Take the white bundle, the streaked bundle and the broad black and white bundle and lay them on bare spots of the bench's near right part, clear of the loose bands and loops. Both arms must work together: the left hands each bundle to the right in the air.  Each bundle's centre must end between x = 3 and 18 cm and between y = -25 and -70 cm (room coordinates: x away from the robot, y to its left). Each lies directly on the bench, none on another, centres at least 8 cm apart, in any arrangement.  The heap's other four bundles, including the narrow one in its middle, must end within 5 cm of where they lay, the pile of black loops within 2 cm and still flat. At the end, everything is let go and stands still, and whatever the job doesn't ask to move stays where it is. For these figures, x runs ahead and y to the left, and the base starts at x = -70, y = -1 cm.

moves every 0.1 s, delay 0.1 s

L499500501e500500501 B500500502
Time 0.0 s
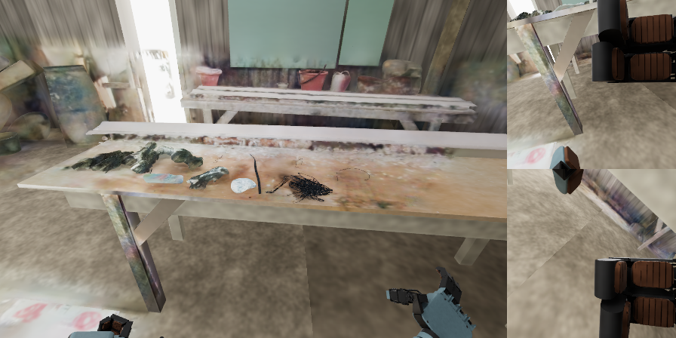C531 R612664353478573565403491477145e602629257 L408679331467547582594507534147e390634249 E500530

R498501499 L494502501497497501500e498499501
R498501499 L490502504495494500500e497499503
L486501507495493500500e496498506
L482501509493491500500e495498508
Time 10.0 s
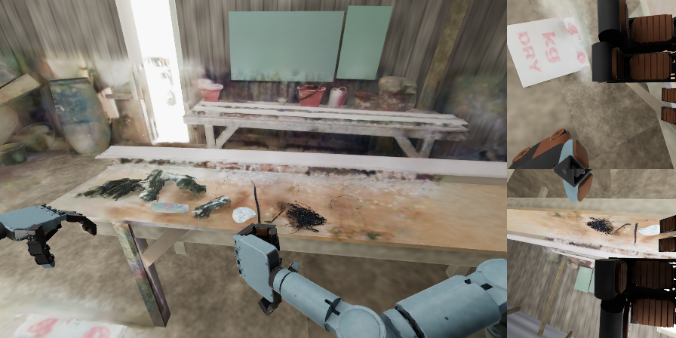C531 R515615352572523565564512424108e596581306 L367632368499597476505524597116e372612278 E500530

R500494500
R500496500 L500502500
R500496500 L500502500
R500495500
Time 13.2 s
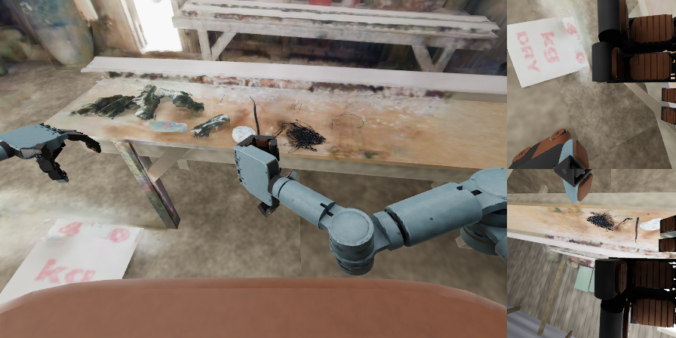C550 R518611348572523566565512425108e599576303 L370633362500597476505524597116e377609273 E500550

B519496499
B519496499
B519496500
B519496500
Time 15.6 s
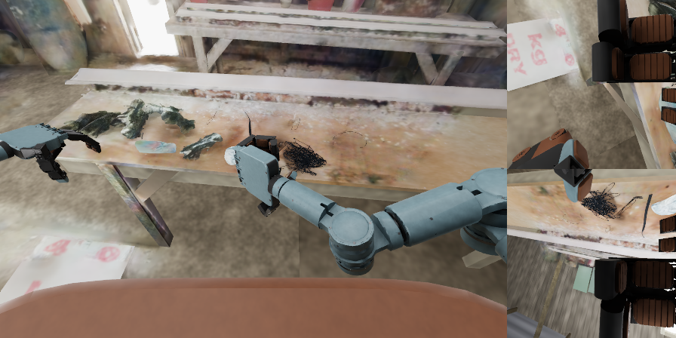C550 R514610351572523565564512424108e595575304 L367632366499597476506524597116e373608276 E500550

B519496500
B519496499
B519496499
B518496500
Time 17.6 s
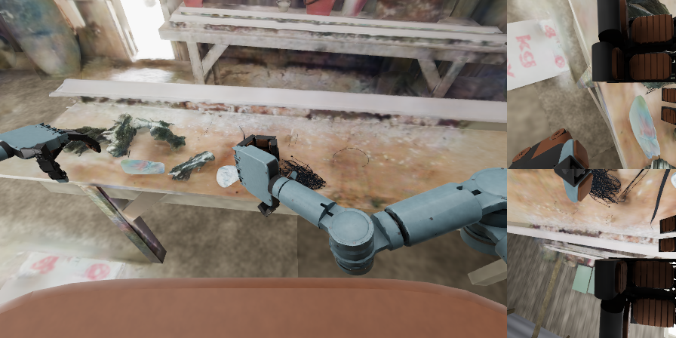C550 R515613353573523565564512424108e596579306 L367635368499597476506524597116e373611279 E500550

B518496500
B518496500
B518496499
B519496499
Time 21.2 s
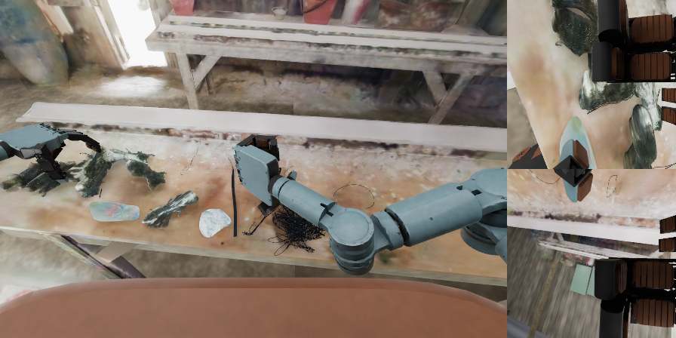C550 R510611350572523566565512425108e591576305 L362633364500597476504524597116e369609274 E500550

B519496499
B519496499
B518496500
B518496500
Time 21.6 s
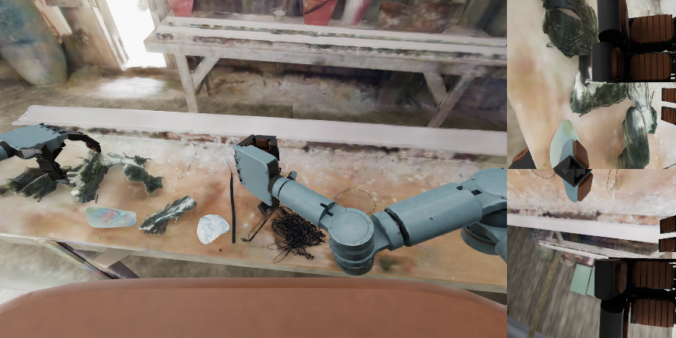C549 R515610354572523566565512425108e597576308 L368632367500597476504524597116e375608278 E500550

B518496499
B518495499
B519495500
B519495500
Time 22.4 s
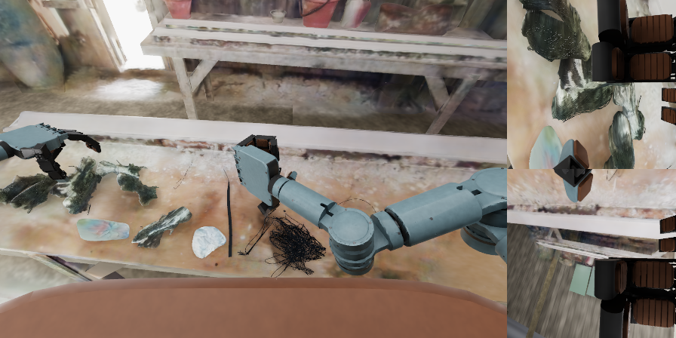C551 R516613350574523563562512423108e596579301 L369636369499597476508524597116e373611279 E500550

B518496499
B518496500
B519496500
B519496499
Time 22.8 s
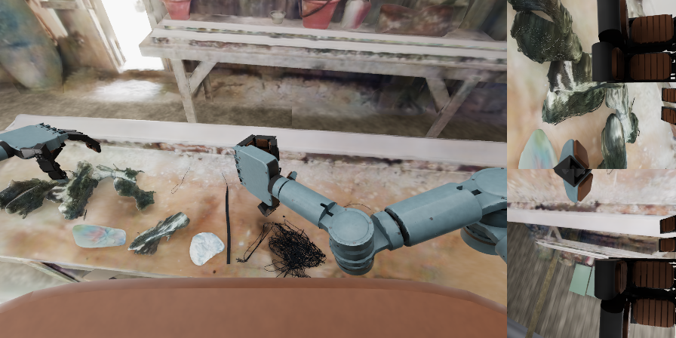C550 R515614350573523564564512424108e595579303 L367636366499597476506524597116e373612276 E500550

B519496499
B519495500
B518495500
B518495499
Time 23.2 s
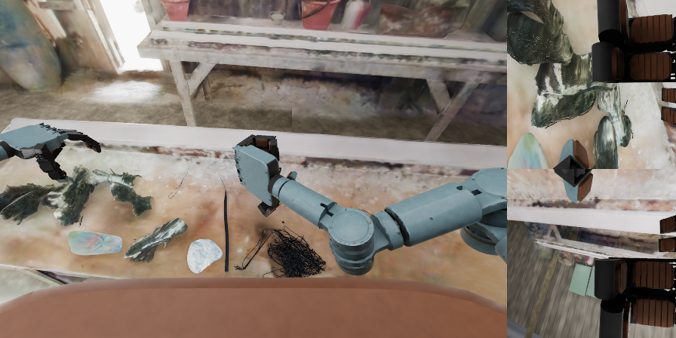C550 R515615353574523563563512423108e595581304 L368638371499597476507524597116e372614281 E500550

B518496499
B518496500
B519496500
B519496499
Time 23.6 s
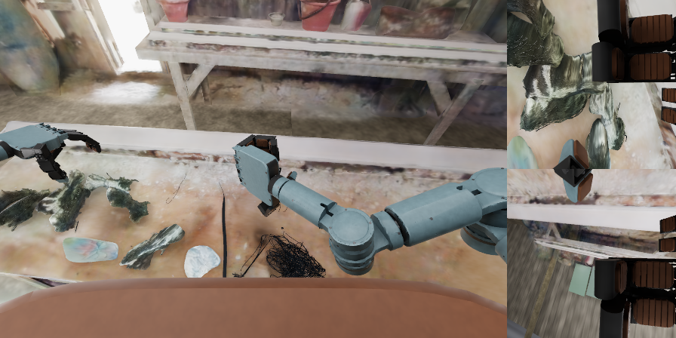C550 R515613351572523565564512424108e596579305 L367636366500597476505524597116e373612277 E500550

B519496499
B519496500
B518496500
B513496500
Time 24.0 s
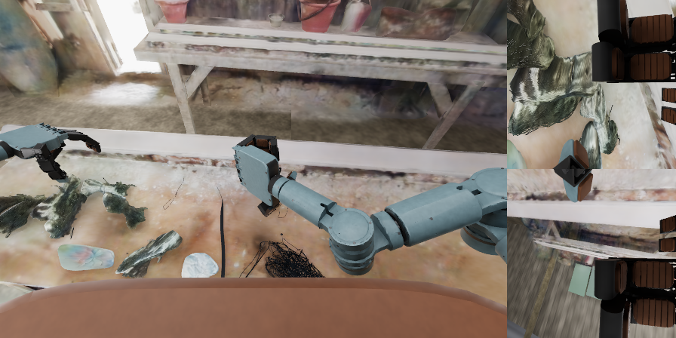C551 R520614348572523565564512424108e601580301 L372636363500597476505524597116e379612273 E500550

B508497500
hold
hold
hold
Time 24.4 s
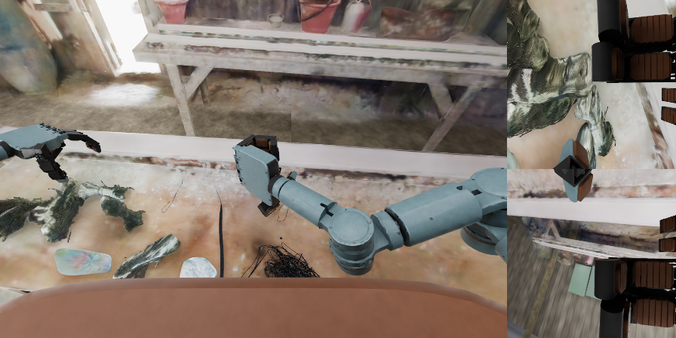C551 R515617352572523565564512424108e596583305 L368639367499597476506524597116e374615278 E500550

hold
R498499501499500502500e500500500
R493498503498501506500e499503499
R487495506497503512500e496507497
R482493508495504518500e495510496
R479493511494505521500e494513494
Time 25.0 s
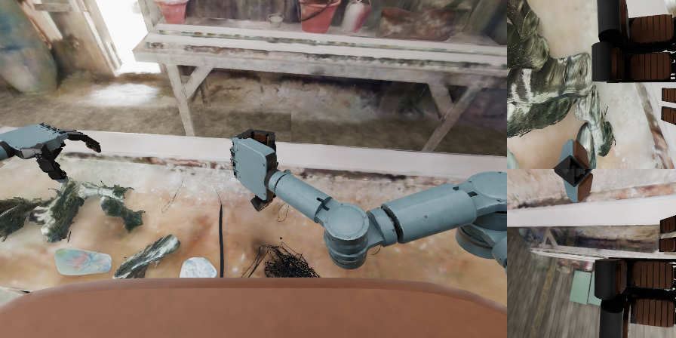C551 R510615354569540560558519421108e595585304 L368639367499597476506524597116e374615278 E500550

R478493514493505523500e492515493
R478494516491505524500e492516492
R481496517490506524500e491517490
R484500517489506524500e491518489
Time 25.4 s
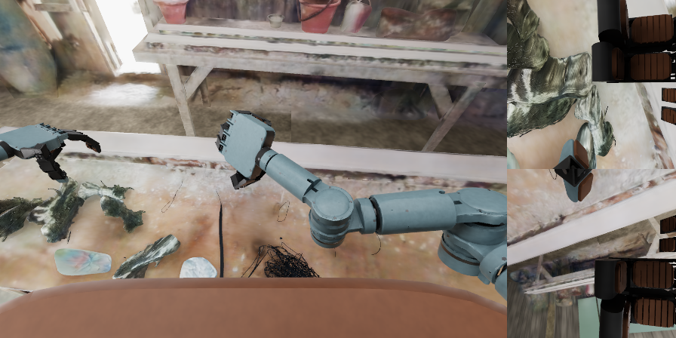C551 R500612361552571547542527413108e591592301 L368639367499597476506524597116e374615278 E500550

R488505517488506522500e492517489
R492509516488506520500e492516489
R494512513489505517500e493515489
R496515511490504514500e493513490
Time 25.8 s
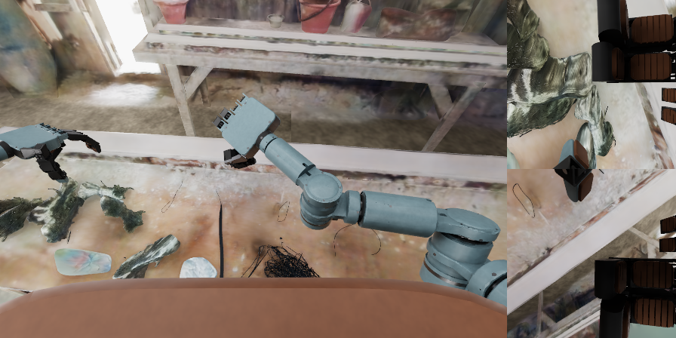C551 R496616368528592528527521406109e588599296 L368639367499597476506524597116e374615278 E500550

R498515508491503512500e495510491
R500512505493503508500e496507493
R500508503496502504500e496504496
R499503501e498501499
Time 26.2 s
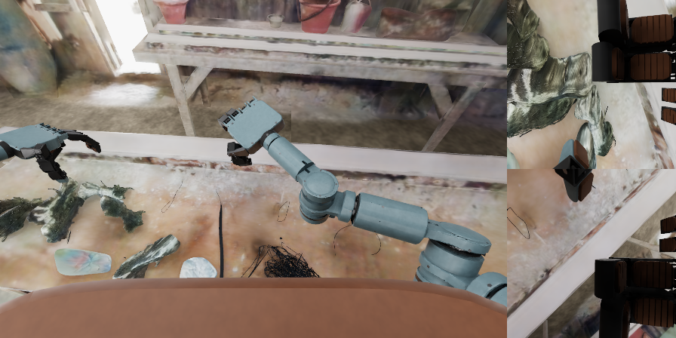C551 R495621370517597517521514403109e586603293 L368639367499597476506524597116e374615278 E500550

hold
hold
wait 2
L499506499e501501499
L499523497e504505496
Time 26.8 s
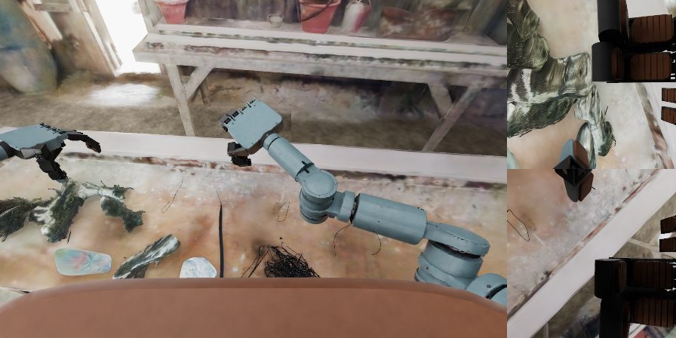C551 R495621371516597517520514403109e586603293 L368640367499597476506524597116e374616277 E500550

L499539495e508508493
L500548492500499499500e509510492
L501544490e509509491
L502530491499498499500e506506494
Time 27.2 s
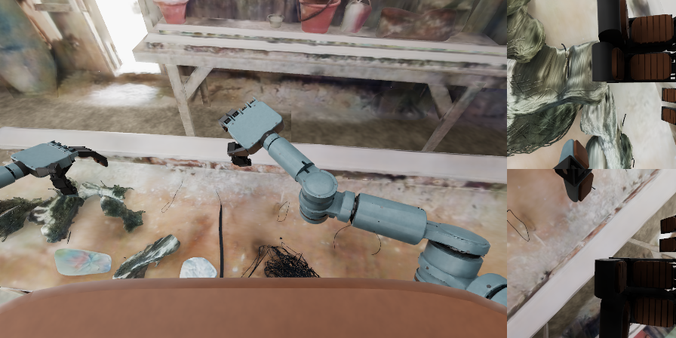C551 R495621371516597517520514403109e586603293 L367659364499597477505523597116e377618275 E500550

L502511496e503503497
hold
hold
hold
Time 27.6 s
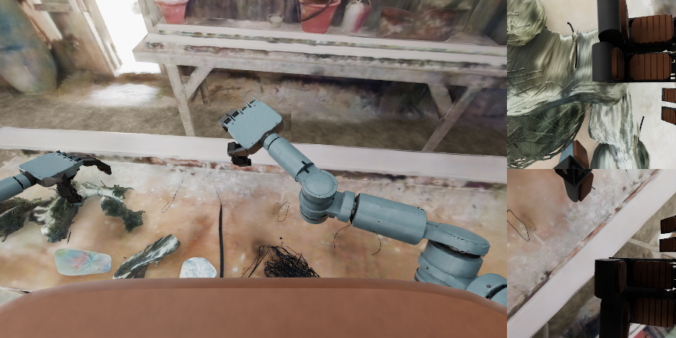C551 R495621371516597517520514403109e586603293 L367662363499597477504523597116e378620274 E500550

hold
L500505501
L500512501
L501513501
L500507501
L500502500499500500460
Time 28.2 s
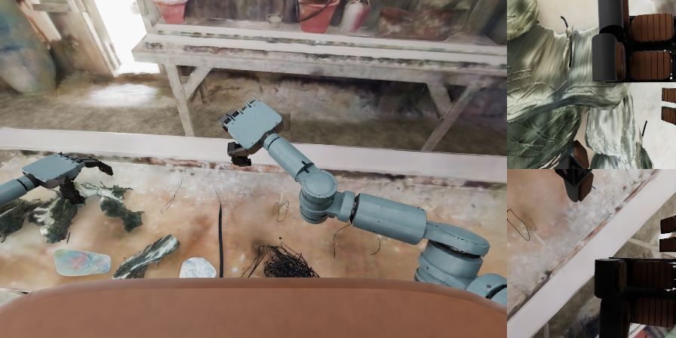C551 R495621371516597517520514403109e586603293 L367665365500598478504522598116e379619275 E500550

L500500499499500500460
L500500499500500500460
L500501499500500500460
L500501499499500500460
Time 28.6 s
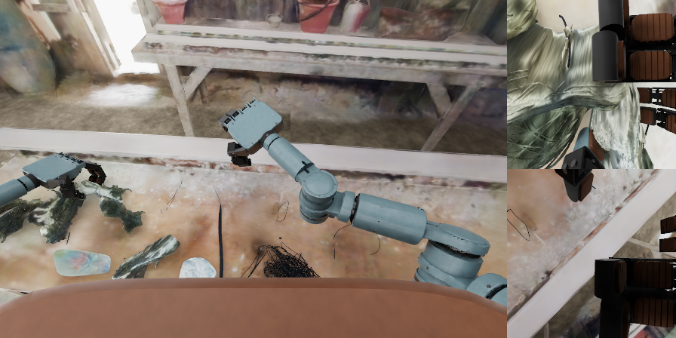C551 R495621371516597517520514403109e586603293 L367665365500598478504522597055e378619275 E500550

L500501500500500500460
L500501500500500500460
L500493499
L500485499
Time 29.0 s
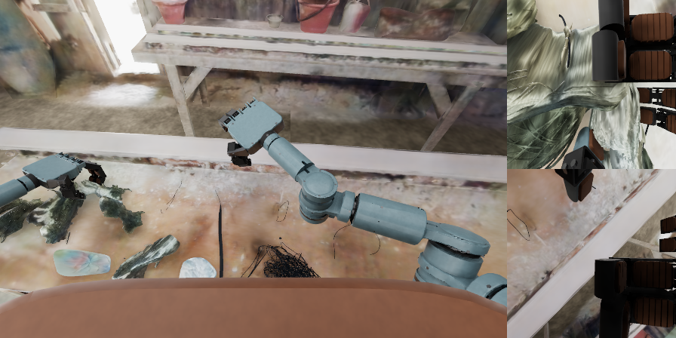C551 R495621371516597517520514403109e586603293 L367665364500597477503523597055e378619274 E500550

L500478500
L500473500
L499470500
L498467500
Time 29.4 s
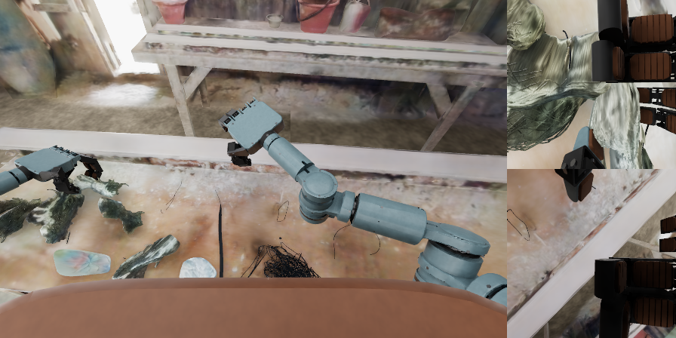C551 R495621371516597517520514403109e586603293 L368654364501597476504524597054e377619273 E500550

L498466500
L499466501
L499481501
L499496500
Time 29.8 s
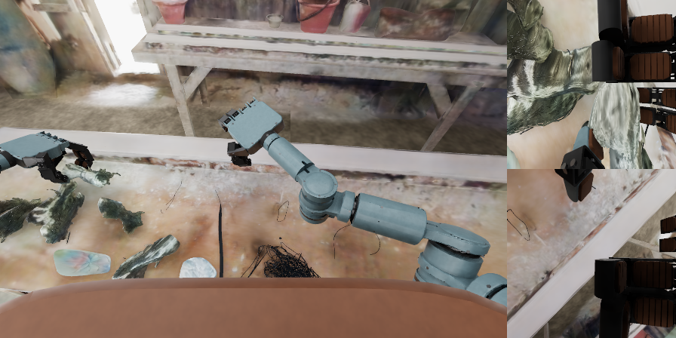C551 R495621371516597517520514403109e586603293 L368641364500597477504523597054e375618274 E500550

hold
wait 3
L500500501e500499500
L503501504501500501490e501500500
L508502508e504501499
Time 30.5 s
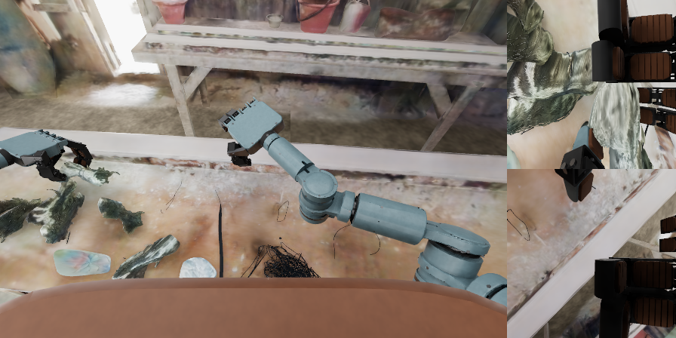C551 R495621371516597517520514403109e586603293 L368642365499597477503523597054e375618274 E500550

L512504512502499501490e506502499
L516505515503498502490e508504498
L521506516503498502490e509504497
L525506518503498502490e510504497
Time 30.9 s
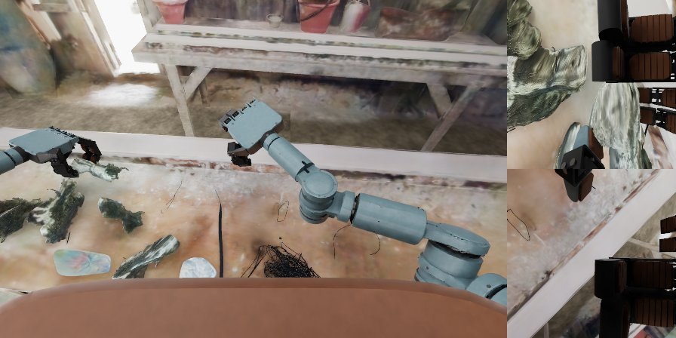C551 R495621371516597517520514403109e586603293 L374644371497598481500519598054e378620273 E500550

L530506519504498501490e511505497
L534505519505498501490e513505496
L538504518505498501490e514505496
L542502517505498500490e514505495
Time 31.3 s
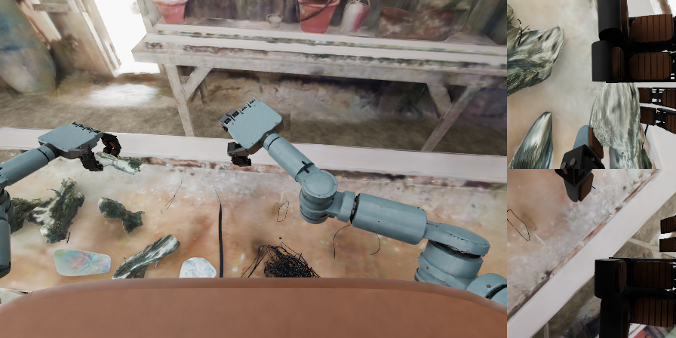C551 R495621371516597517520514403109e586603293 L389646380496599488496512599054e384622271 E500550

L545501515506497499490e514505494
L548499512506497499490e515505493
L551498508505497498490e515504494
L551496504505497497490e514504493
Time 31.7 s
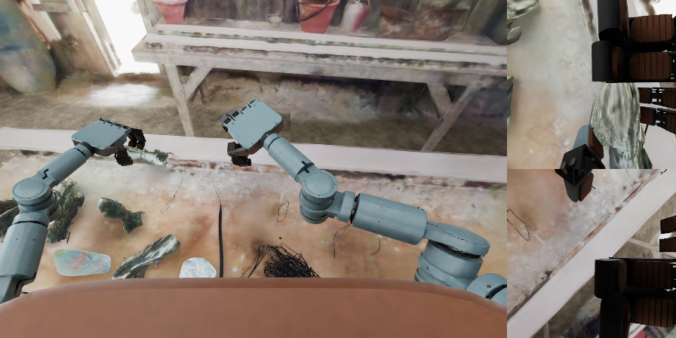C551 R495621371516597517520514403109e586603293 L409646386498600497490503599053e390625268 E500550

L551494500505497496490e514504492
L551494496505496496490e513503492
L550493492504496496490e513503492
L548493488503497495490e512502493
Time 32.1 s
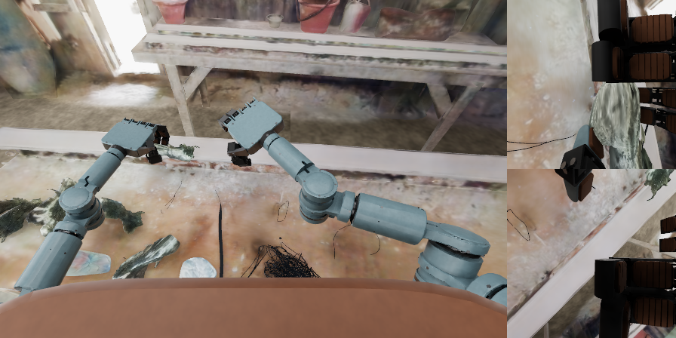C551 R495621371516597517520514403109e586603293 L431643384504600504484496599053e396626265 E500550

L544492485502497495490e511502493
L538494484502496497490e508500495
L540493480500497493490e507503496
L535495480500498494490e508504495
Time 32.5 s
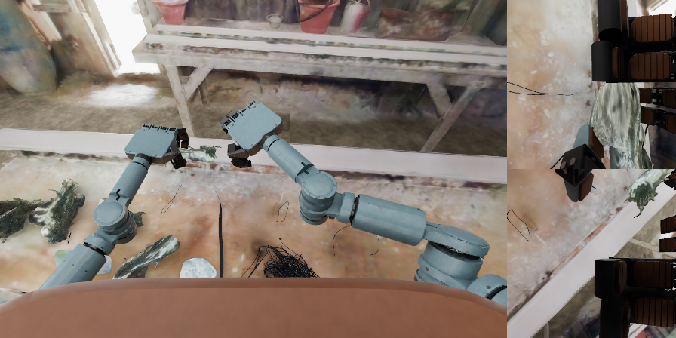C551 R495623370517597517521513403109e586604293 L448641377511599507478495597053e400627262 E500550

L531496480500497495490e508502495
L526497480499497496490e507501496
L522497482499498496490e505501496
L517498485499499497490e504501497
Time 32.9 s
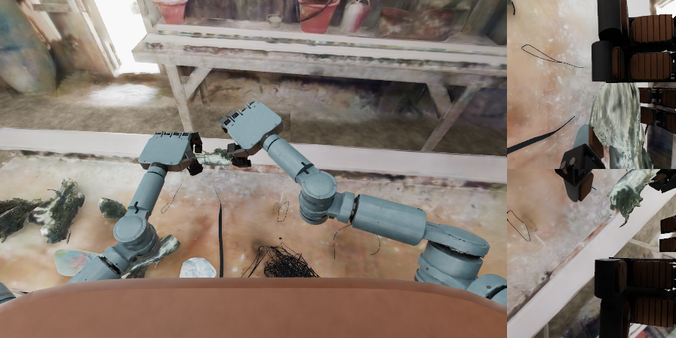C551 R495622370516597517521513403109e586603293 L460638369518598507473498596053e403627261 E500550

L513499487499499498490e503501498
L509500490e502501498
L505501495e501501499
L501501499e501501500
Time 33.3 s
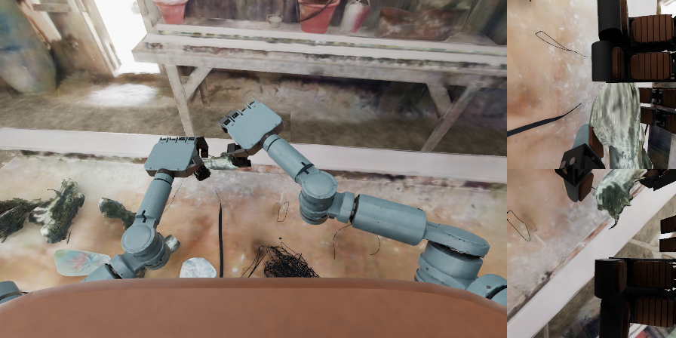C551 R495622370516597517521513403109e586603293 L464637365520598507472499596053e405628260 E500550

hold
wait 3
L503497500500499499490e505500500
L510487501e515499502
L517477501498500499490e524497505
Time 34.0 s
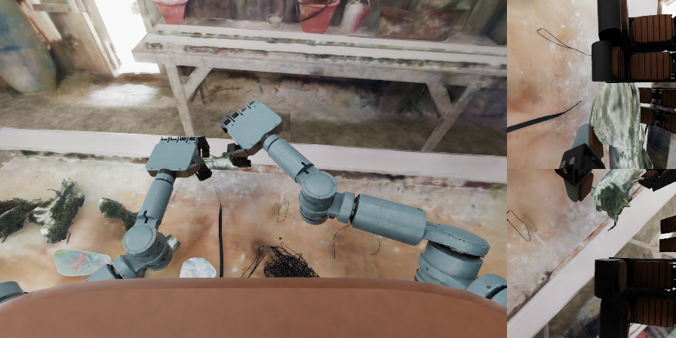C551 R495622370516597517521513403109e586603293 L466635365520598507472499596053e408627260 E500550

L521472500497501498490e528495506
L522473500499501498490e526495505
L515482499499501498490e517496503
L506493499e506499501
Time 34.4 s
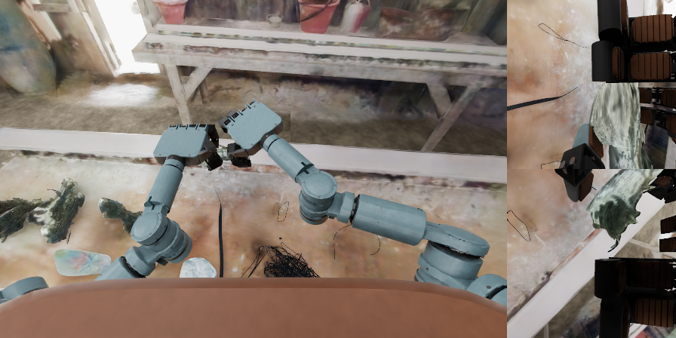C551 R495622370516597517521513403109e586603293 L474625365521598503473503596052e417626262 E500550

hold
hold
hold
hold
R500500500500500500460
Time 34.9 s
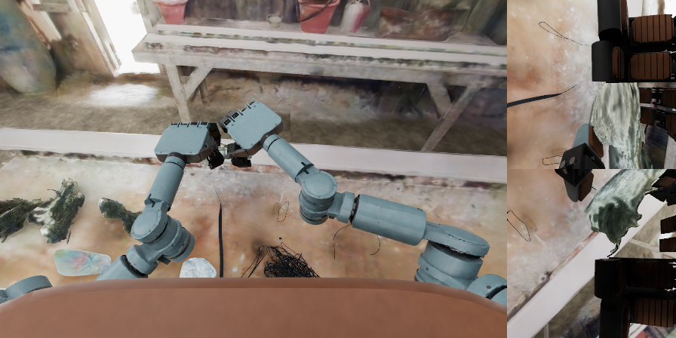C551 R495622370516597517521513403109e586603293 L474625365522598503473503596052e418625262 E500550

R500500500500500500460
R500501500500500500460
R501501500500500500460
R500500500500500500460
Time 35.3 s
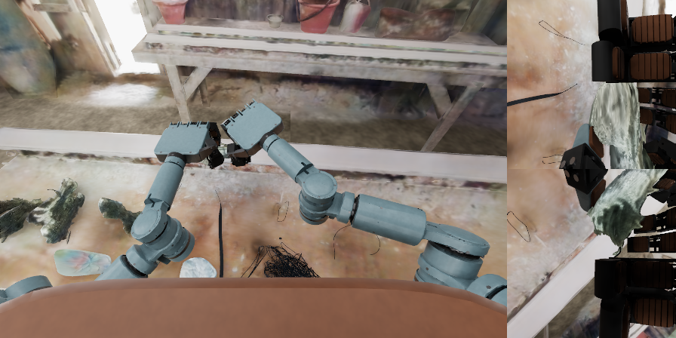C551 R494622370516597517521513403051e586603293 L474624365522597503473503596052e418625262 E500550

R500500500500500500460
R500501500500500500460
hold
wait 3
L500501500500500500540
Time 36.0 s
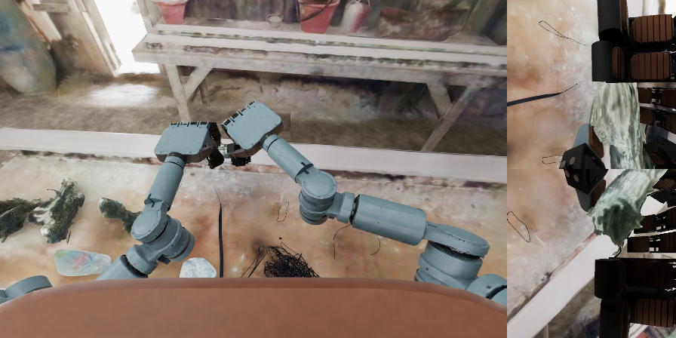C551 R494622370516597517521513403051e586603293 L474624365522597503473503596052e418625262 E500550

L500500500500500500540
L500500500500500500540
L500501500500500500517
L500501500500500500508
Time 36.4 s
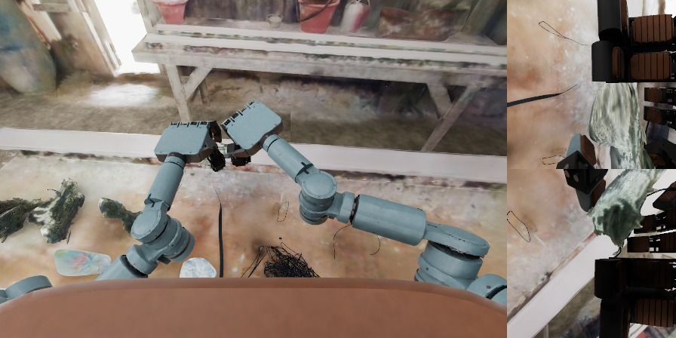C551 R494622370516597517521513403051e586603293 L474625365522598503473503596090e418625262 E500550

hold
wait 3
L488489497
L475478494
L475478494
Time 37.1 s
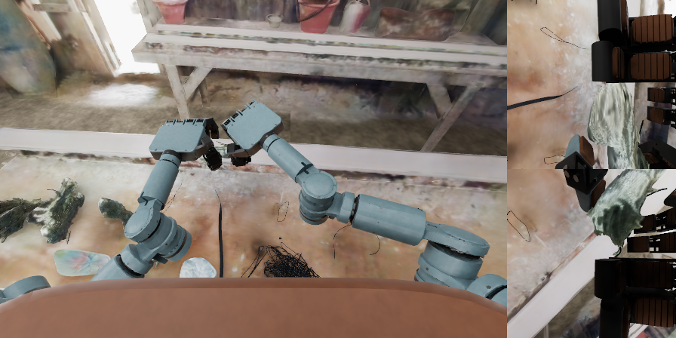C551 R494622370516597517521513403051e586603293 L469620363522598503473503596091e415626262 E500550

L478480494
L483484496501500500509
L487488497501500500509
L493495498
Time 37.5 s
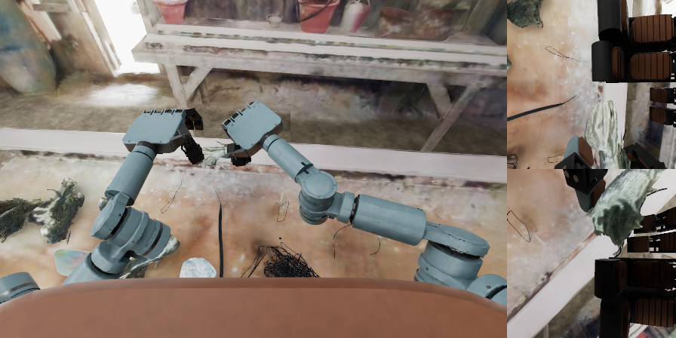C551 R494622370516597517521513403051e586603293 L461613361522598504473502596099e410626264 E500550

hold
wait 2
Re501500500
R501501500500499500490e502501500
R501501500499497500490e504503499
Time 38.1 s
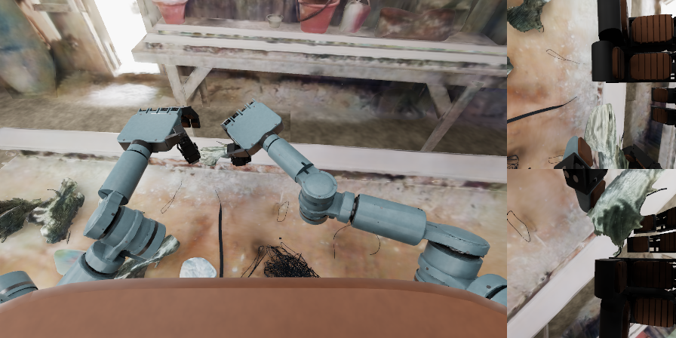C551 R495622370516597517521513403051e586604293 L460612361522597504473502596099e409626264 E500550

R502502500499496501490e505505498
R503503501499495502490e508507497
R505504501499494502490e509507496
R507504500499494502490e510509495
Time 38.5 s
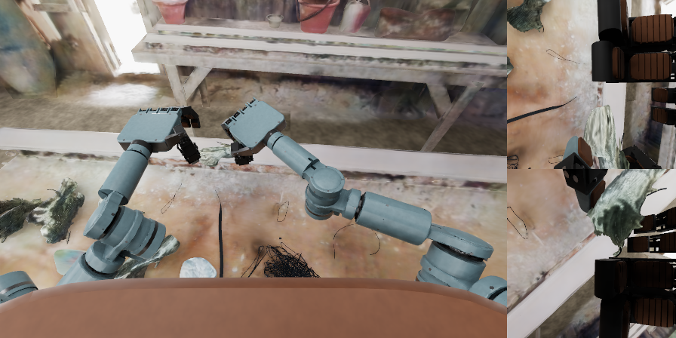C551 R495622370512598517529513405051e589605291 L460612361522597504473502596099e409626264 E500550

R510505499499493502490e511509494
R512506498499492502490e513510493
R515507498499492502490e513510492
R517508496499491502490e514511491
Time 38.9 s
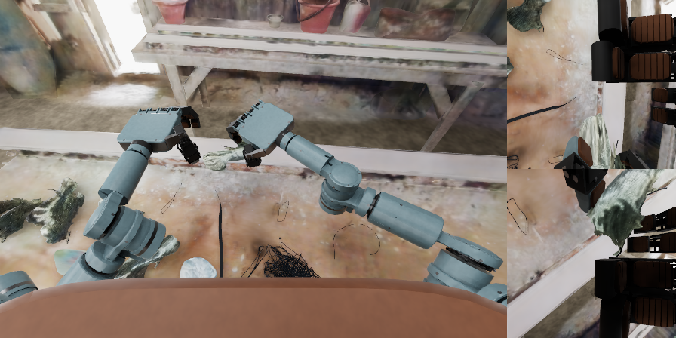C551 R500624369507598517540513409050e594610288 L460612361522597504473502596099e409626264 E500550

R520510494499491501490e515511490
R523512492499491502490e515511489
R527514490499491501490e515512487
R528516487498490501490e516511487
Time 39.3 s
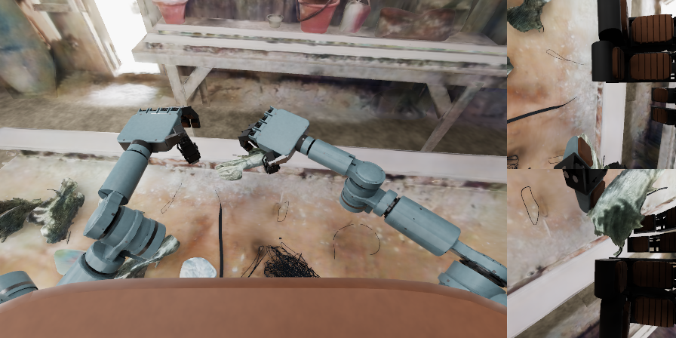C551 R509628366502599517553513416050e601614284 L460612361522597504473502596099e409626264 E500550

R532518486500490500490e516511486
R534519481499491500490e516511484
R535520478498490499490e516511484
R537521476498490499490e515509484
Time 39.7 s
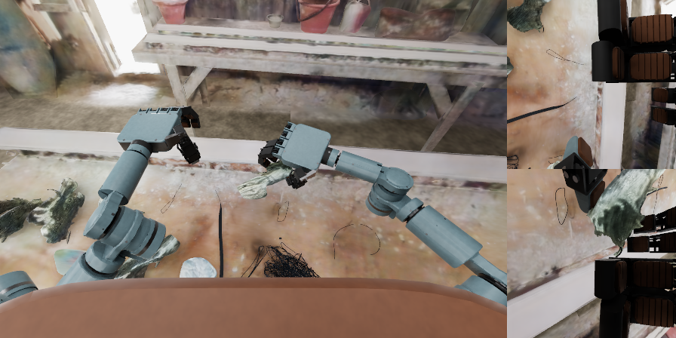C551 R523636357500599516566512426050e608619277 L460612361522597504473502596099e409626264 E500550

R538521473498491499490e515509482
R539521470498491499490e515509482
R539521468498490499490e514508483
R538520466497491499490e513507483
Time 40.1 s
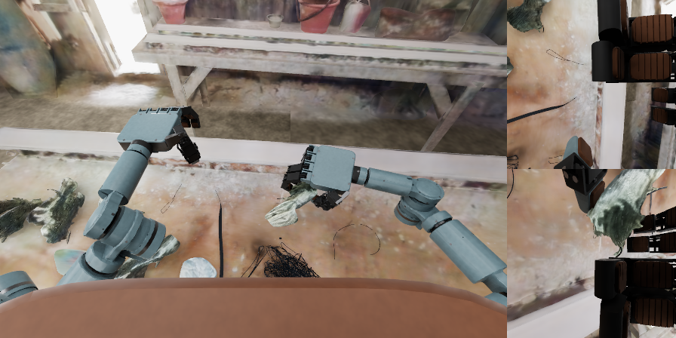C551 R540645344500599513577509437050e614623270 L460612361522597504473502596099e409626264 E500550

R537518466497492499490e512506483
R536517465497491499490e511505484
R534515465496492500490e511504485
R532513466496493500490e510504485
